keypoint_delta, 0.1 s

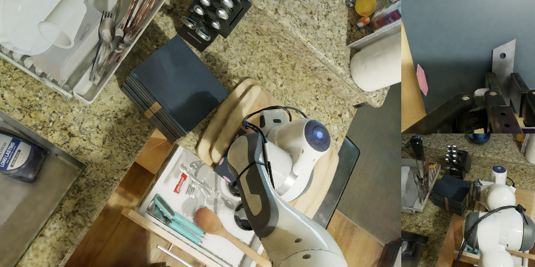R 489 945 135, 0 100 0, -68 0 -73, 17. Camera 1000, 36 92 18, 93 -36 0

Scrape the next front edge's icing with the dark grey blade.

R505475484490499486510499514
